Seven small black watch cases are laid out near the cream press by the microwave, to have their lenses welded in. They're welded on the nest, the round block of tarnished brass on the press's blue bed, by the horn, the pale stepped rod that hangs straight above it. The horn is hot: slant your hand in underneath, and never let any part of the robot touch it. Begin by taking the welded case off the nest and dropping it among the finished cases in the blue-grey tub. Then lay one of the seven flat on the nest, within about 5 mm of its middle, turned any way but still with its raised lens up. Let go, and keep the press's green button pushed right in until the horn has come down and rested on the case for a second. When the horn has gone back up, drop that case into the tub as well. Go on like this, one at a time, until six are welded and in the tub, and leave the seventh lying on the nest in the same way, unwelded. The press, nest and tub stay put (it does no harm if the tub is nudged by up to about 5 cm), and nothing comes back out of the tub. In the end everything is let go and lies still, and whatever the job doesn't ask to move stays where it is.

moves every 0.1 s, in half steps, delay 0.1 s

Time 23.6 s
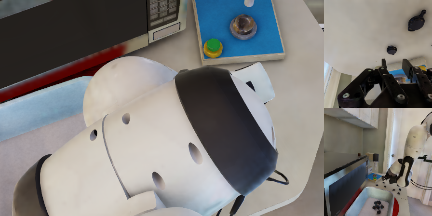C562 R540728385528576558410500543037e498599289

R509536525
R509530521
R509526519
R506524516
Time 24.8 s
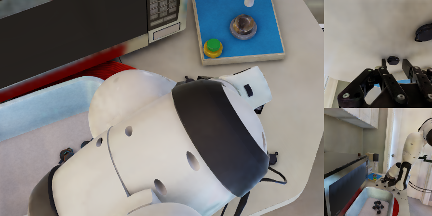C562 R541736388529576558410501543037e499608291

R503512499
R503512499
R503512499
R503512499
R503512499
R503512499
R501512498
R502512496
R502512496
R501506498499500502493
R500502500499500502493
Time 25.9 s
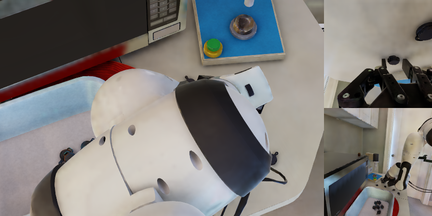C562 R541736388529576558410501543036e499608291

R501502498499500502478
R502504496497500501484
R502504496497500501486
R502504494497500501492
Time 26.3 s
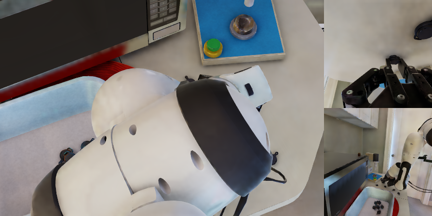C562 R541736389528576559410500543022e500608291

R502504494497500501492
R502504494497500501492
R502504494
R502504494
R502504494
R500504494
R502488496498496499490
R502472501498494499490
R503440508498488499490
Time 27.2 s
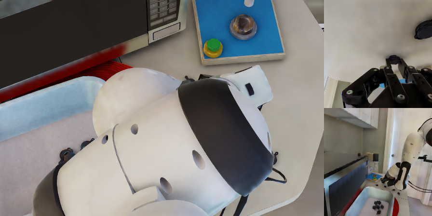C562 R541736389528576559410500543022e500607292

R504410512498482499490
R508386534500470500490
R511372546499460502490
R514392560499452502490
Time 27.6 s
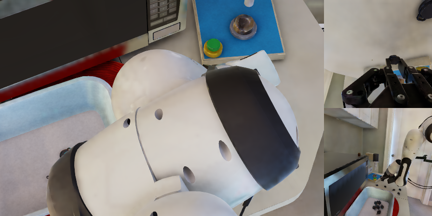C562 R542729394523576560406501535022e507602293

R518414570499448502490
R513440553502460501490
R510460560503462499490
R502476564501460498490
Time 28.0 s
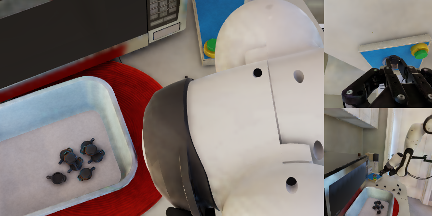C562 R547719403509577563401499515022e528593296

R492490572501460498490
R500496582502464496490
R504508584503476497490
R497522575503484497490
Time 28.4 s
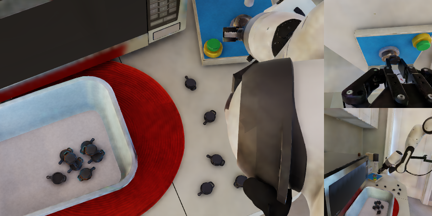C562 R547716412497577563400499497022e544595297

R487532564503490497490
R477536551502492496490
R476532542502492496490
R481526535502494496490
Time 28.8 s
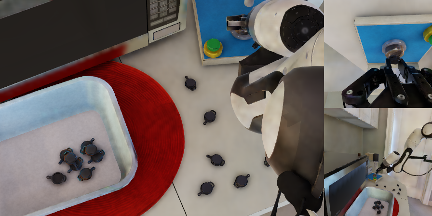C562 R548719420495577564400499494022e552603298

R487518525501494498490
R490516520499494497490
R489516515499494497490
R490514513500494496490
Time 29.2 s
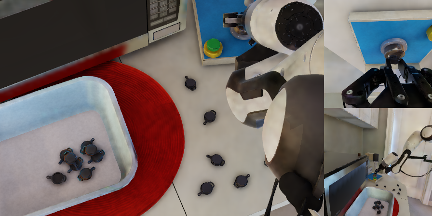C562 R547722424495576564400499494022e553608298

R486518512500494496490
R484520513500494496490
R483518510499494497490
R484514506499494497490
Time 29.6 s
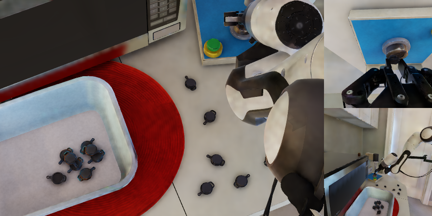C562 R548723425495576564400499494022e553610298

R486512503499494497490
R487508501499494497490
R486508498499494497490
R486506498499494497490
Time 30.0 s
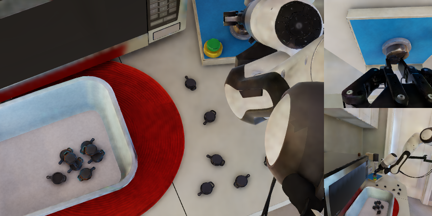C562 R548724426495576565400499493022e554612299

R487506499
R492504499
R496502500
hold
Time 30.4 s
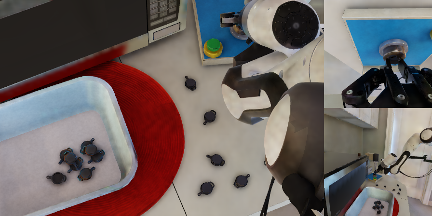C562 R546724426494576564400500491022e554612299

hold
hold
R500500500500502500516
R500500500500502500516
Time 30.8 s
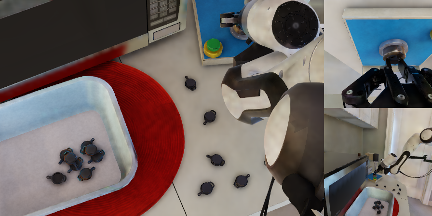C562 R546724426494576564400500491022e554613299

R500500500500502500516
R500500500500502500507
R500500500
R500500500
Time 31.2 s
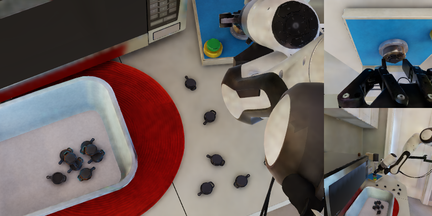C562 R546724426494576564400500491037e554613299

hold
hold
hold
hold
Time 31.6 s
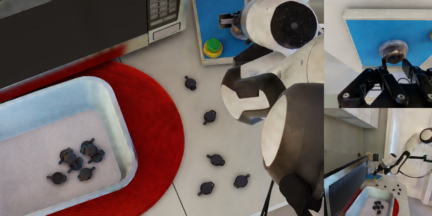C562 R546725426494577564400500491037e553613299

hold
R499490491
R501480483
R502470468
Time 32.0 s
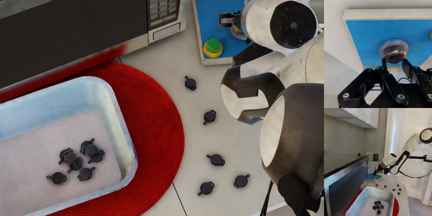C562 R546725426495577564400500492037e553612299

R502460453
R492454430496498500500
R480452412492496499500
R455464416487496499463
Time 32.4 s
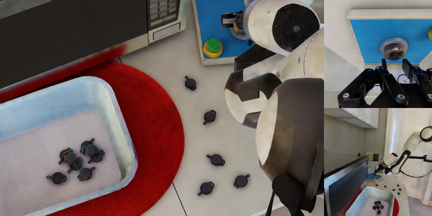C562 R546721424495576565400501492037e551608299

R439476427483494499463
R431488441482494501466
R451494451485496500476
R460500460485496500485
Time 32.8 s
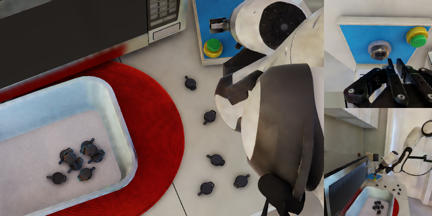C562 R539719417494579561401501489010e547600298

R467502465485498500495
R468502467487498499500
R469498470487496499500
R471498471489496500500
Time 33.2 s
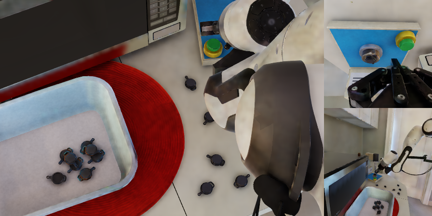C562 R534720416494581558401501489000e545598298

R479496472489498500500
R481496473492498499500
R481496473490498498500
R477496473490496498500
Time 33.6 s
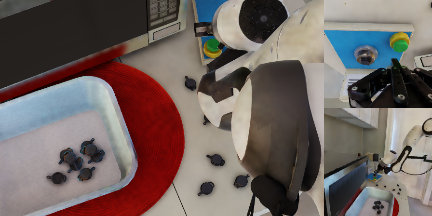C562 R531720415493582556401500488000e544598298

R480496475489498500500
R486494477491498501500
R492492477494498500500
R496492479
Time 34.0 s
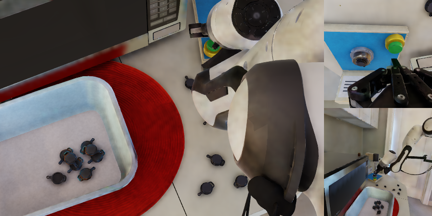C562 R529721414494584555401500488000e544597298

R496492479
R496492479
R498492480
R498494484
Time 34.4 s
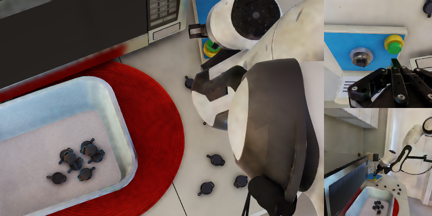C562 R529721413494584554401500487000e544596297

R500496489
R500498494
hold
hold
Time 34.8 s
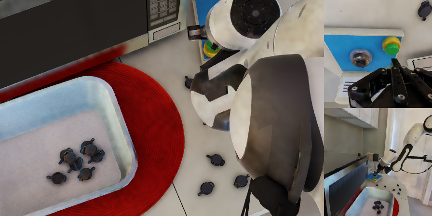C562 R529719411494585552401500488000e544594297

R502502505
R500502504
R500502506
R500502506
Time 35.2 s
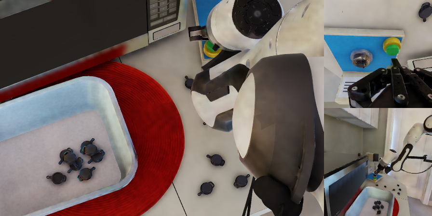C562 R529719411493585552401500487000e544594297

R498502506
R500502506
R500502504
R500502504
R500502504
R500502504
R500502504
R500502504
R500502504
R500504504
R500504504
R499504502
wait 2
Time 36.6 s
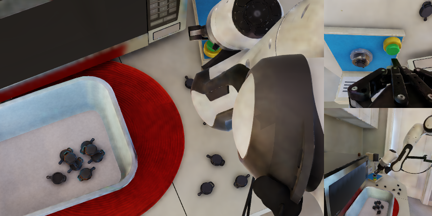C562 R529720412493585553401500487000e544594297

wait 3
R498514504
R500528506
R500534506
R497534507
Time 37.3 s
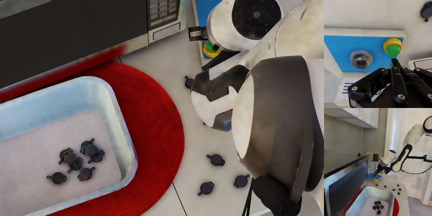C562 R529722412493585552401500487000e544596297

R497528507
R497522507
R498522506
R497526501
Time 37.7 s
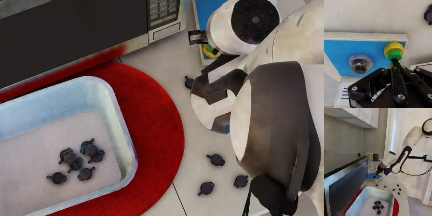C562 R529725413493585552401500487000e544599298

R499534493
R500542485
R501550477
R500558470
